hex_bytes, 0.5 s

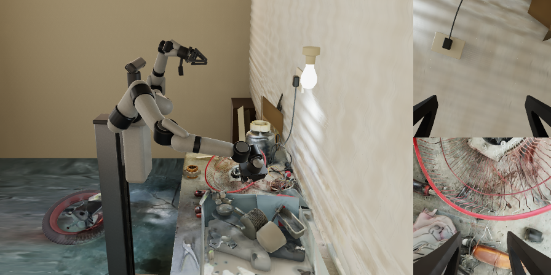R 169 740 1521, -17 84 51, 95 1 31, 47. L -8 339 2008, 93 36 -11, 0 31 95, 89. Camera 837, 0 34 94, 100 0 0

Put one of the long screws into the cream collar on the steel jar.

6BF8329217FB89F87B7C7800800800800800800031
